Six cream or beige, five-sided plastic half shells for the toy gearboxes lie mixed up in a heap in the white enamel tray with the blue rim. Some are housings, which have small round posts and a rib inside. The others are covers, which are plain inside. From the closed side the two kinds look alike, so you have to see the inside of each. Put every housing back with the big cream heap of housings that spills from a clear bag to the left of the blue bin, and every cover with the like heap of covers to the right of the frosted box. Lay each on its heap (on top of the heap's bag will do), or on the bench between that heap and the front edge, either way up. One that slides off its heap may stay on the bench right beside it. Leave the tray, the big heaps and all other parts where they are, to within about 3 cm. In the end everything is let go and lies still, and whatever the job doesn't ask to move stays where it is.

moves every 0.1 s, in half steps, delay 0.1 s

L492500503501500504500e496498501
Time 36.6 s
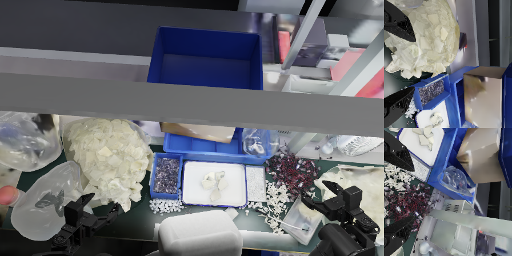C564 R618761319473560576595501532092e577752220 L425761306529559575594497466093e422721176

L473500510504500512500e482492500
L446498519507502525500e464482503
L423496526509504537500e446472505
L412486538512508545500e429464514
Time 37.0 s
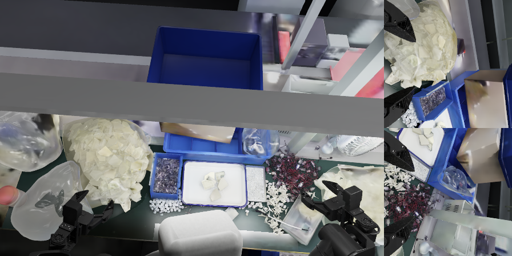C564 R618761319473560576595501532092e577752220 L415760310520559579592515465093e416718177

L410474550515512552500e418456521
L420460563520520558500e411448530
L445448574524528561500e409442540
L474444580526534561500e408438551
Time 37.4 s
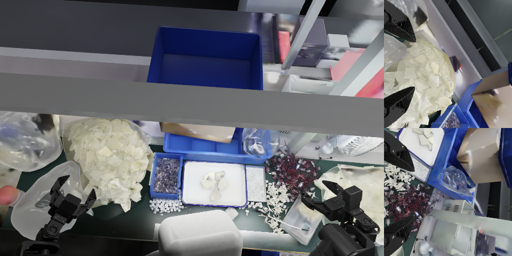C564 R618761319473560576595501532092e577752220 L398751324507551586572557460093e400708183

L515444583528544557500e410438565
L553448578529552553500e415438576
L585462565528560547500e425442585
L615480545524564541500e434448592
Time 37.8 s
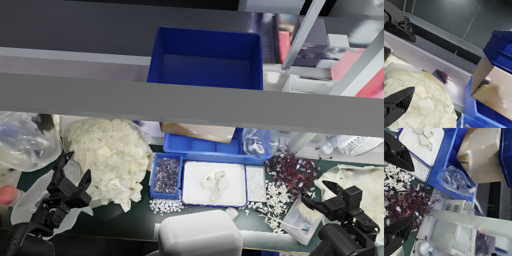C564 R618761319473560576595501532092e577752220 L409738340524535591528587459093e383697197

L630500523521566534500e444454596
L641514499518568526500e454462597
L632528478513564518500e466470593
L620532462508558513500e475478586
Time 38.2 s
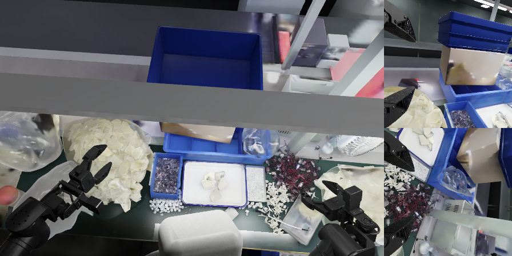C564 R618761319473560576595501532092e577752220 L437739341558530575491595469093e373689215

L601536454503550510500e484484575
L581532455501542506500e490490564
L555526462501532504500e494494547
L529516478500518502500e498498529
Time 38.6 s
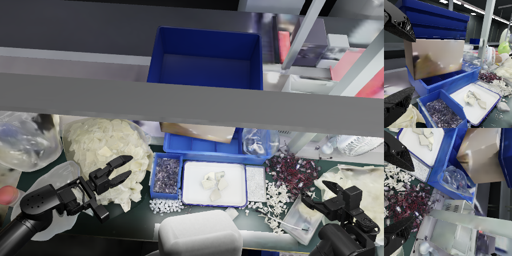C564 R618761319473560576595501532092e577752220 L454745331577532555478594476093e371686228

L511508492500506502500e499498510
L504502497
hold
hold
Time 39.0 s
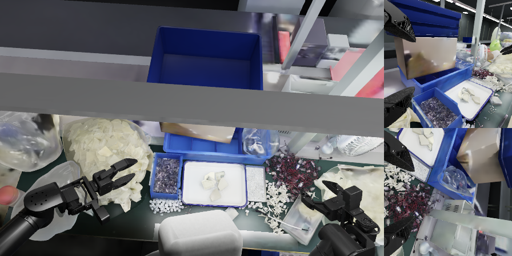C564 R618761319473560576595501532092e577752221 L456746330578532553477594477093e370686230

hold
R495500507500498498500e500500502
R479498523501490496500e505500509
R457492544505476491500e511498521
R434490563504466485500e514498532
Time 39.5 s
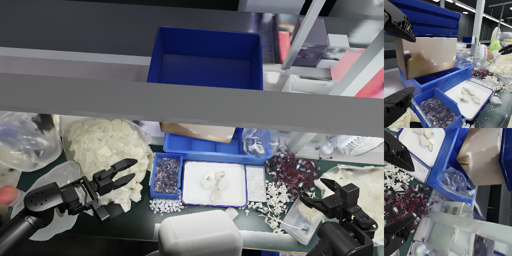C564 R614760323469560574592497540092e578752223 L456746330578533553477594477093e370686230

R411490576506458481500e518496542
R390488583507448477500e521494548
R376492581508442473500e523492551
R361496575510436468500e526488555
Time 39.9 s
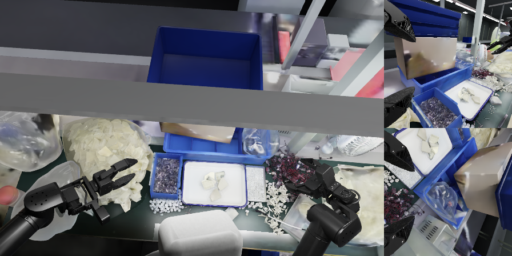C564 R593758339455563564570480569092e582751231 L456746330578533553476594477093e370686230

R351504562510432466500e526484557
R349514544509430462500e526482559
R354526526507430459500e526478557
R364538506507428459500e526476557
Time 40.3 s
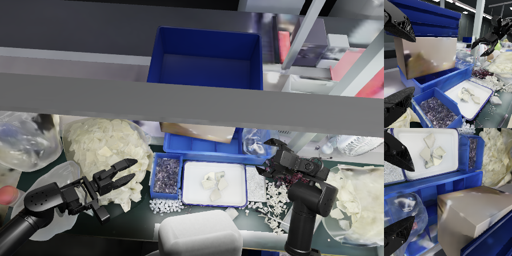C564 R563761349447573543521462590092e588748242 L456746330578533553476594477093e370686230

R378550490507428459500e525474553
R400564473502432457500e524472547
R422572462503436459500e524472543
R448576455501438462500e523472537
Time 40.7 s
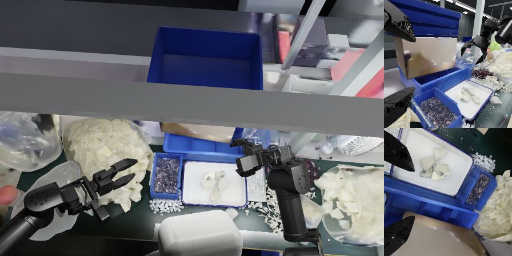C564 R541773344455587521463461584092e593742252 L456746330578533553476594477093e370686230

R471576451497444464500e521474534
R488570453497452466500e518476530
R500564456496460470500e517478522
R509552460495468476500e514482516
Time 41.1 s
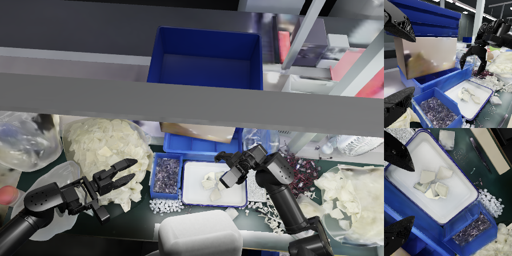C564 R537787334472596506428475564092e596738258 L456746330578533553476594477093e370686230

R512538472498476484500e510488511
R510522485499486490500e507492505
R505510495499496496500e503496504
hold
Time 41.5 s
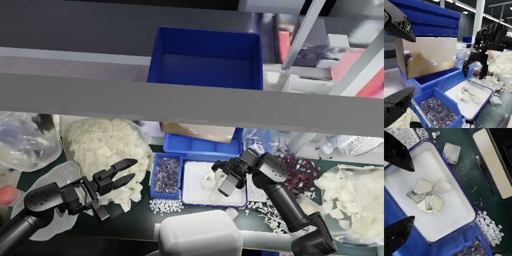C564 R538792330479598502419482556092e598736259 L456746330578533553476594477093e370686230

hold
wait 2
R504510499504508501493
R506520497510516503493
R507526493510520503488
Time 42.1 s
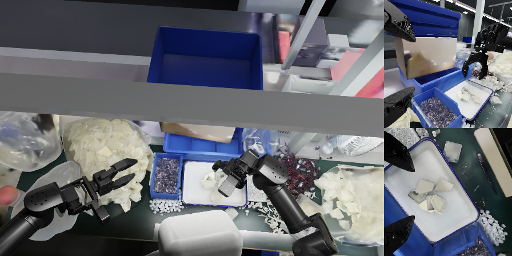C564 R539794331479597507423479560089e599736256 L456746330578533553476594477093e370686230

R505526491511520505491e522504457
R505526493511518505488e522502457
R507526489510518503491
R503526490511520505487
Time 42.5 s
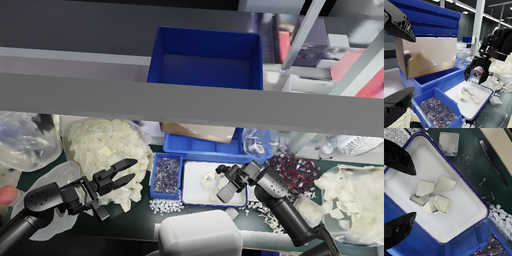C564 R541799331478596519433471569075e602738247 L456746330578533553476594477093e370686230

R505526491513518504491
R505526491511518505487
R505526491511520505491
R501524496506514503493
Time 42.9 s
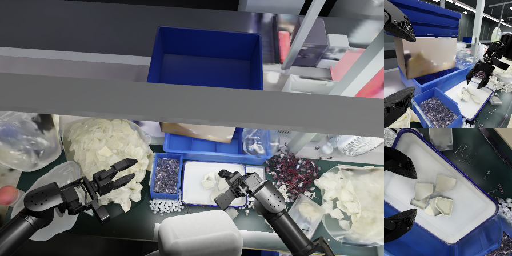C564 R542804330479593531444462574062e602741239 L456746330578533553476594477093e370686230

R496524497502506502500
R495522505
R494526503
R494514503
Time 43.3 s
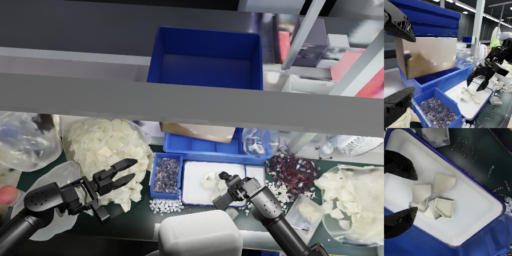C564 R542809330479592533447461575059e601742236 L456746330578533553476594477093e370686230

R497508504
R495510505
R496508503500500500472
R498502502500500500472
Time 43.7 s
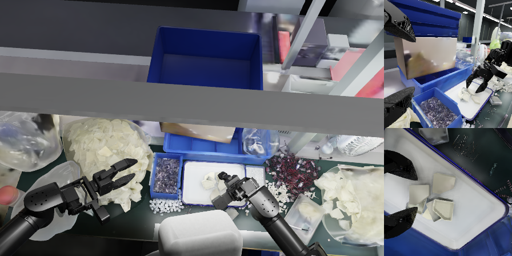C564 R541811331479592533447461575053e600743237 L456746330578533553476594477093e370686230

R498500502500500500479
R498500502500500502489
R498500500500500502489
R500500500500500500489
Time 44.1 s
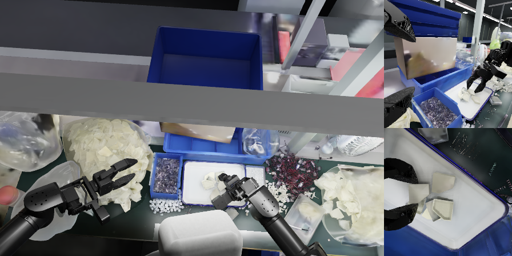C564 R541811331479592533447461575043e600743237 L456746330578533553476594477093e370686230

R500488500
R500476500
R500468502
R501468504
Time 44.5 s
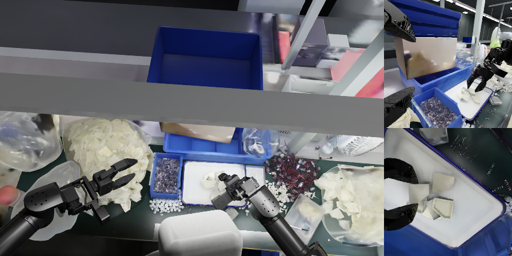C564 R541808331479592532447461575043e600742237 L456746330578533553476594477093e370686230

R499468504
R499466504
R501478504
R501490504
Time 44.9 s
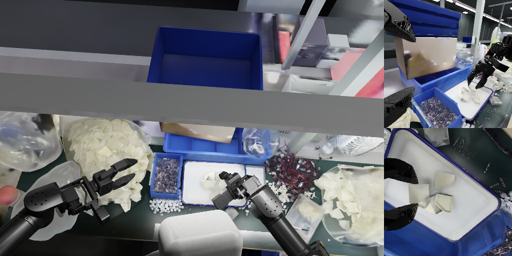C564 R541803331479592533447461575043e601742237 L456746330578533553476594477093e370686230

hold
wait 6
R488494500501496504490e502498502
R458476500506488513490e511492507
R418452493511476525490e522482511
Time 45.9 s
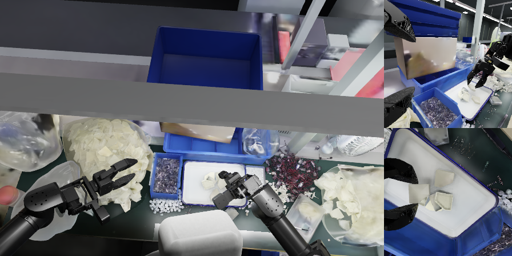C564 R537800332473590534446457573043e603740238 L456746330578533553476594477093e370686230

R384428477513466537490e530474516
R365404457512460545490e535468520
R362382434511460551490e539462519
R372366414507462556490e541458517
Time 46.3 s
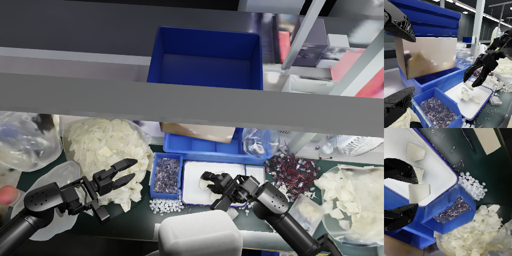C564 R510780323437572529448433553043e609735241 L456746330578533553476594477093e370686230

R390360402501464556490e538458515
R416362402497470553490e534460512
R442376415494478547490e529464508
R463404434493484535490e523472505
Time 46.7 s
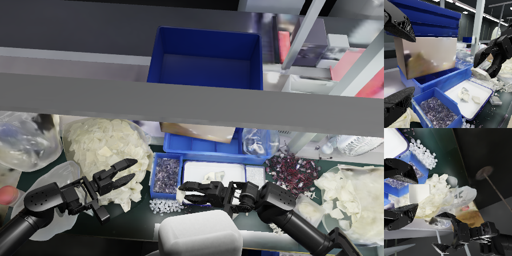C564 R491750304409540512470416545043e616727243 L456746330578533553476594477093e370686230

R483444460494490519490e513482504
R494480483499496508490e506492501
R499498494
R499504496
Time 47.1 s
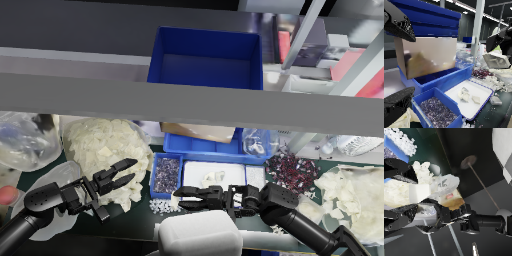C564 R488743299405531508475414546043e618724244 L456746330578533553476594477093e370686230

hold
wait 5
R493506507496502501490e495506505
R475520526486508504490e478524515
R448542545473514510490e453544526
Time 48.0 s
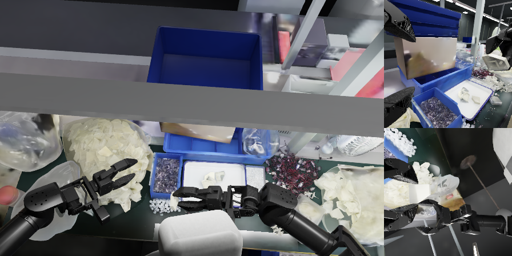C564 R486745301405531509477416550043e614727246 L456746330578533553476594477093e370686230

R418570553461518509490e429558540
R389600545454518506490e408562549
R364622522454516500490e390560555
R350640492454510490490e376550557
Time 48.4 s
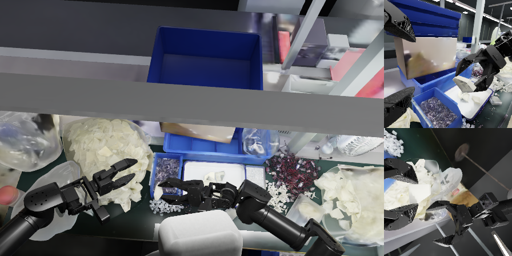C564 R469761311405529513489432573043e601736253 L456746330578533553476594477093e370686230

R345644460459504483490e368538556
R355640441467500476490e367524550
R378628432476496473490e377510543
R407604438486494474490e396500534
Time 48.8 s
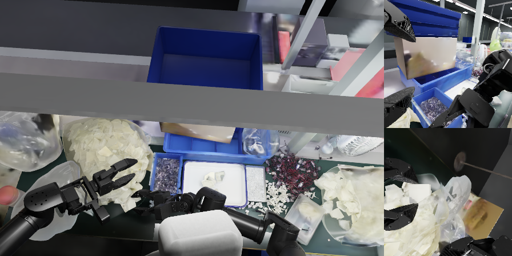C564 R439791303411545507485457589043e576744263 L456746330578533553476594477093e370686230

R439580454493496477490e420494523
R466546472498496486490e453494512
R488516489501498494490e481498507
R500504502
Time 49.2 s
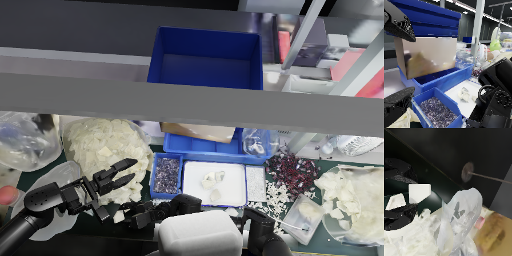C564 R428805294418556502477464590043e561744267 L456746330578533553476594477093e370686230

hold
hold
hold
R500506502
R500516500
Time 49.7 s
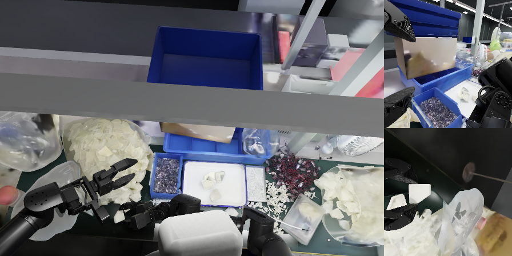C564 R428805295417556502478463590043e560744267 L456746330578533553476594477093e370686230

R500522500
R500520498
R500516498
R500514498
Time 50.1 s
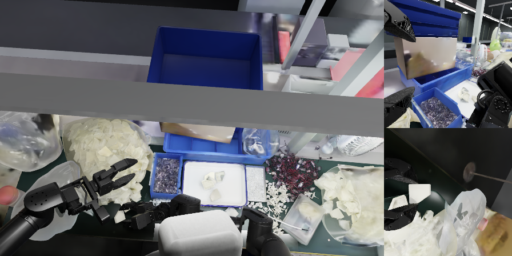C564 R428808295418557503478463590043e559744267 L456746330578533553476594477093e370686230

R500510498498500500519
R500504498498500500519
R500502498500500500515
R500500498500500500506
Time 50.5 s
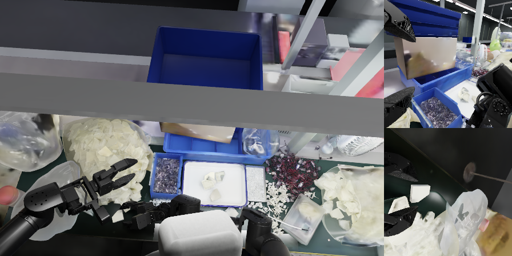C564 R428809295418556503478463590059e559744266 L456746330578533553476594477093e370686230

hold
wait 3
R504492499
R506484499
R506478503
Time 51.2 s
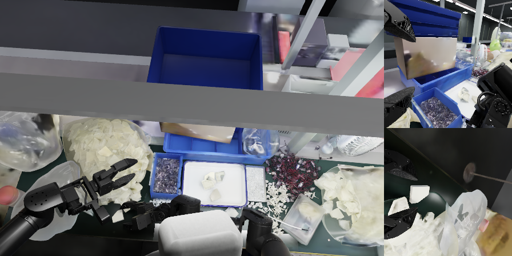C564 R428809294418557502477464590060e560744266 L456746330578533553476594477093e370686230

R507474505
R507474505
R507476505
R505484505
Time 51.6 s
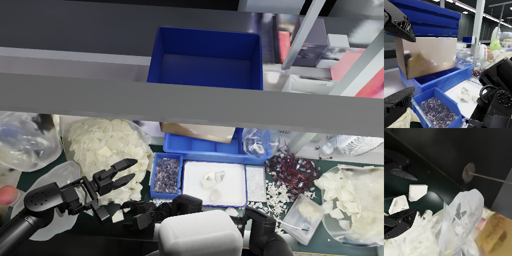C564 R429804294418557502477464590060e562744267 L456746330578533553476594477093e370686230

R503494506
R503498504
R503500504
R501500504
R501500504
R501500504
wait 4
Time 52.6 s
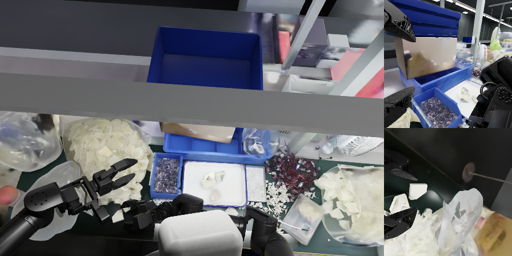C564 R430803294418557502477463590060e564742268 L456746330578533553476594477093e370686230

R506496501504496497500e503496508
R522490499517482492500e517482524
R546486496534464481500e532464546
R574486498549452471500e547444562
R604488508557444462500e558426571
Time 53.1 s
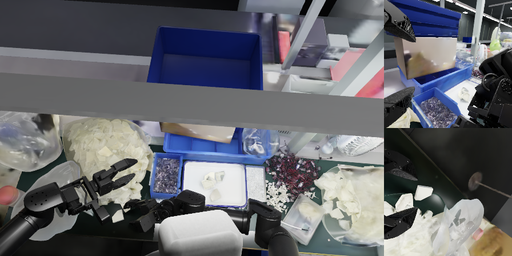C564 R439801294425567498453450573060e570736275 L456746330578533553476594477093e370686230

R636492520560444454500e566410570
R654488538562448451500e569398563
R662480549560454450500e567394552
R657470556554462450500e560398538
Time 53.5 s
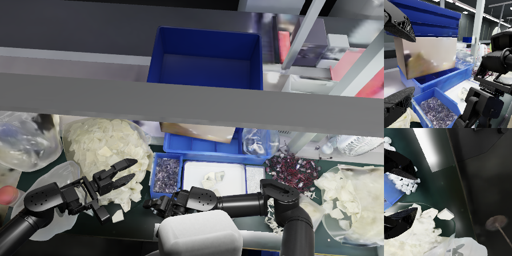C564 R469799301453588509415452524060e582718287 L456746330578533553476594477093e370686230

R636462550545472458500e552410525
R604464541534482469500e540428515
R564476524520490483500e525456507
R525490509507496493500e510482503
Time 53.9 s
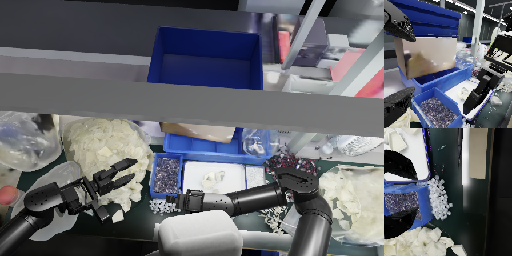C564 R491792310471592527405470501060e590704292 L456746330578533553476594477093e370686230

R506498499
R499500496
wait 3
R512510500503496494500e496496503
R543530508515488478500e487484512
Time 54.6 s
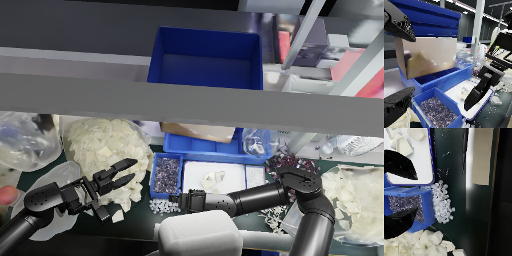C564 R492792310473592528404472499060e590701293 L456746330578533553476594477093e370686230

R584550525529478460500e476470519
R616554541538470449500e471458524
R631540557539470446500e471452524
R621520559534474451500e476456519
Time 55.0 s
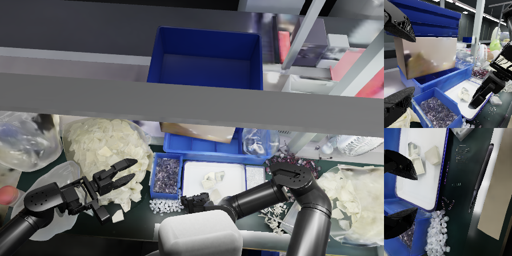C564 R513801318496588548403507477060e586696296 L456746330578533553476594477093e370686230

R582506543524484467500e483470512
R535502520510494487500e493488505
R509502505
R501500504
